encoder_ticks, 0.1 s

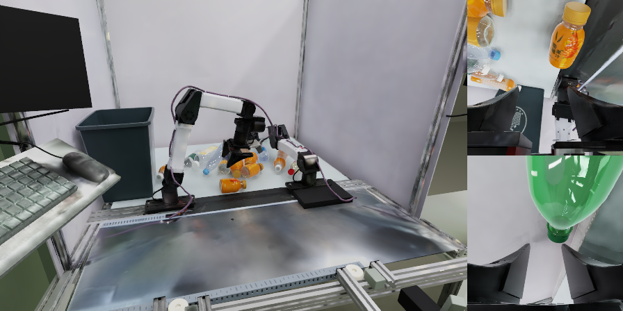R joints 6 179 157 7 9 91, 768 -213 49, 97 -5 -24, -24 -1 -97, 55. L joints -77 107 92 -84 -10 8, 96 46 147, 14 19 -97, -99 -5 -15, 86. Camera -994 251 608, 91 -19 -37, -22 -98 -2
2120,4084,3835,2130,2154,3089,55,1167,3269,3092,1093,1929,2143,86

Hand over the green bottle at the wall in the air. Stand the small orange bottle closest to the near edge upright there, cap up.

2120,4073,3822,2134,2152,3088,55,1135,3294,3069,1086,1948,2154,87
